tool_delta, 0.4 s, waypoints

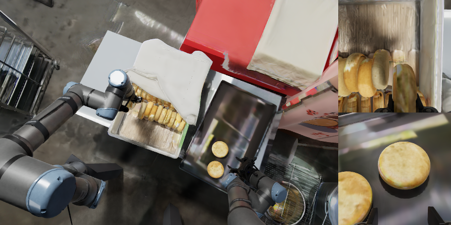R 355 1286 1, -40 81 43, 74 0 67, 63. L -193 1124 313, 0 100 0, -94 0 34, 26. Camera 1346, 0 98 22, 100 0 0

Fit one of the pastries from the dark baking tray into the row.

R510505514501480499499 L503499526495500500499
